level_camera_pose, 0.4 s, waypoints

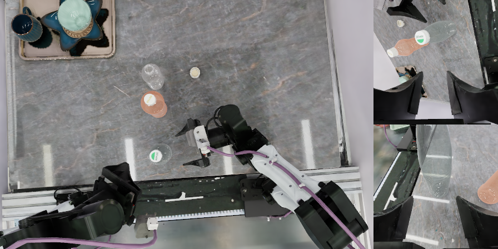R -16 824 -20, -93 24 -29, -28 7 96, 86. L -151 656 -82, 46 83 30, -28 46 -84, 45. Camera 931, -1 100 6, 100 1 0
R496706245407524471472507596086 L462664230546583530472546416045

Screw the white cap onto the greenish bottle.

R495703245407522471471502596086 L462664230546583530472546416046
